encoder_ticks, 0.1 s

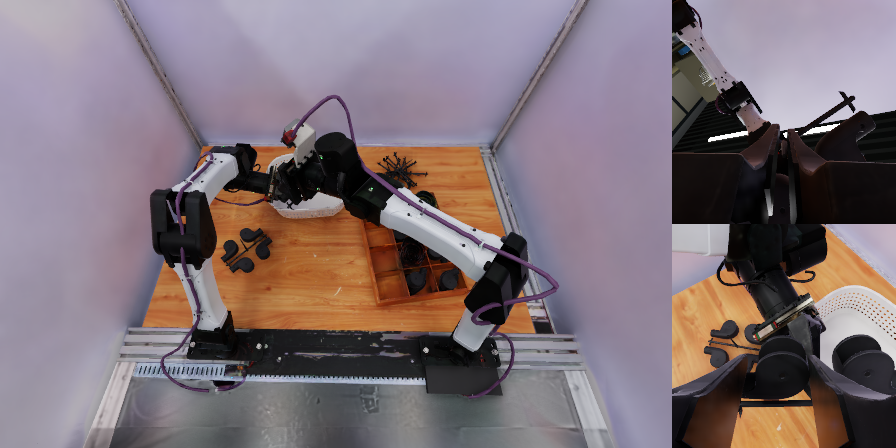R joints 52 101 96 -13 -6 0, 324 129 317, 51 81 -31, 84 -54 -3, 50. L joints -4 116 93 -69 78 -63, 355 109 244, -7 -98 -21, 90 -15 41, 4. Camera -110 -2 853, 51 3 -86, 2 -100 -2
2635,3201,3146,1904,1980,2048,50,2006,3371,3107,1266,2934,1333,4

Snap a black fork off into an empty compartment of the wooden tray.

2629,3202,3150,1902,1976,2046,10,2006,3371,3107,1266,2934,1333,0
